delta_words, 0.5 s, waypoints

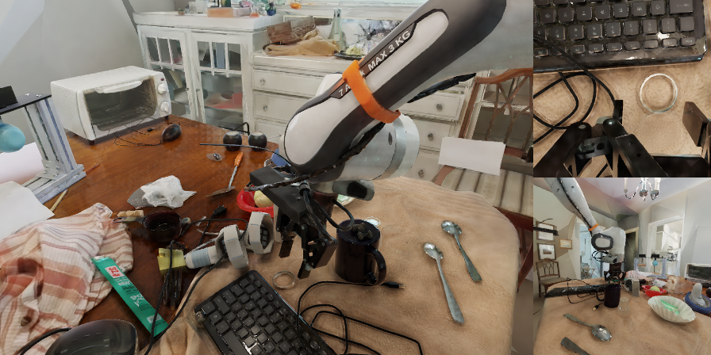R 44 454 447, -23 96 -14, -52 0 86, 58. Camera 518, -1 51 86, 100 2 0

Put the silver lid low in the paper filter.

R left 17 down 37 away 4 tipaway 1 close 1
